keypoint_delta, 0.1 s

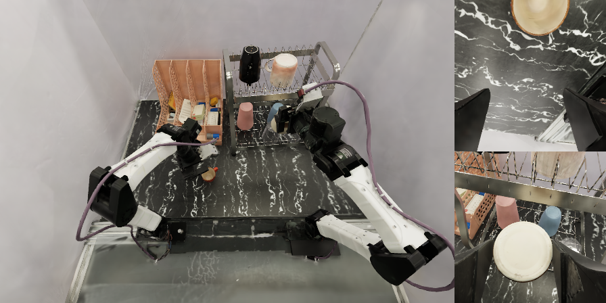R 188 499 448, -25 15 96, 96 -6 26, 68. L -181 728 354, 14 99 5, 35 0 -94, 88. Camera 849, -2 86 51, 100 3 0

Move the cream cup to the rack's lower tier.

R484510511529468510450475492 L500500500502500496498500504
